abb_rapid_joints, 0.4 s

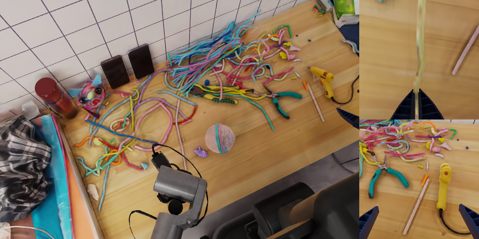R joints 50 -27 -12 -131 105 -29 42, 240 -317 144, 79 21 -57, 23 -97 -3, 102. L joints -2 68 -26 -122 -132 -75 -144, 247 331 65, 11 3 -99, 21 -98 0, 3. Camera 161 357 1073, 28 -13 -95, -43 -90 0
T_ROB_R: MoveAbsJ [50.1,-26.8,-12.4,-130.5,104.9,-29.2,41.7], vmax, fine, tool0;
T_ROB_R: g_MoveTo 102.2;
T_ROB_L: MoveAbsJ [-2.2,68.1,-25.7,-122.5,-132.1,-75.4,-143.5], vmax, fine, tool0;
T_ROB_L: g_MoveTo 3.5;

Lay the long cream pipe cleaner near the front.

T_ROB_L: MoveAbsJ [7.8,63.9,-27.9,-128.6,-141.3,-75.4,-141.9], vmax, fine, tool0;
T_ROB_L: g_MoveTo 0.0;
